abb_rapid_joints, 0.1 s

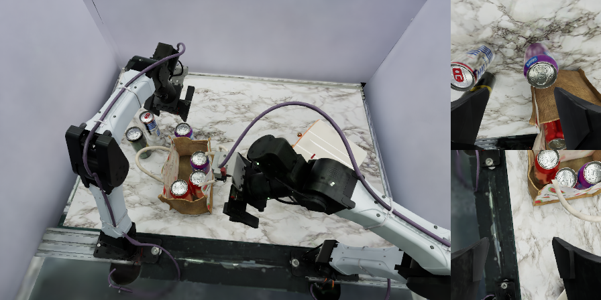R joints 63 71 78 -54 -16 -14, 106 -12 268, 3 71 -70, 99 -9 -5, 88. L joints -13 113 110 -67 -1 -4, 412 212 175, 34 -6 -94, -15 -99 1, 90. Camera -83 5 855, 48 2 -88, 8 -100 2
T_ROB_R: MoveAbsJ [63.5,70.6,78.3,-54.1,-16.3,-14.1], vmax, fine, tool0;
T_ROB_R: g_MoveTo 88.1;
T_ROB_L: MoveAbsJ [-12.7,112.6,110.4,-67.1,-1.0,-4.4], vmax, fine, tool0;
T_ROB_L: g_MoveTo 90.1;

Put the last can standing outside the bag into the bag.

T_ROB_R: MoveAbsJ [60.2,66.2,74.8,-53.7,-14.5,-14.6], vmax, fine, tool0;
T_ROB_R: g_MoveTo 88.8;
T_ROB_L: MoveAbsJ [-15.1,112.7,108.3,-65.6,-2.3,-7.7], vmax, fine, tool0;
T_ROB_L: g_MoveTo 90.4;
